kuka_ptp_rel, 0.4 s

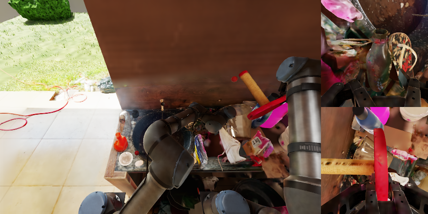R joints -112 -80 -85 -91 94 48, 389 -580 453, 25 -2 -97, -91 -34 -23, 23. L joints -138 -142 -58 -71 116 176, 521 -308 45, 31 31 -90, 65 63 43, 70. Camera -42 -2 911, 66 1 -75, 0 -100 -1

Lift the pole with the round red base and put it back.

R: GRIP(0.0)
L: PTP_REL {A1 0.01, A2 -0.44, A3 0.21, A4 0.00, A5 0.20, A6 -0.04}
L: GRIP(70.2)
